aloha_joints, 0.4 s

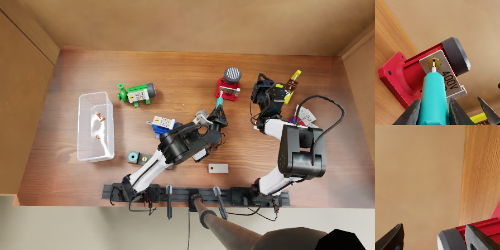R joints -4 100 40 46 -7 91, 477 -263 166, 97 4 -25, -25 5 -97, 53. L joints -57 138 54 86 -46 -62, 373 -96 95, 98 -18 1, -9 -43 90, 22. Camera -37 23 930, 36 2 -93, 4 -100 -1
[-1.001, 2.406, 0.938, 1.500, -0.799, -1.090, 0.23, -0.062, 1.753, 0.704, 0.801, -0.114, 1.584, 0.56]

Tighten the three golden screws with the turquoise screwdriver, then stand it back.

[-0.995, 2.412, 0.944, 1.503, -0.789, -1.112, 0.00, -0.062, 1.753, 0.704, 0.801, -0.114, 1.584, 0.57]
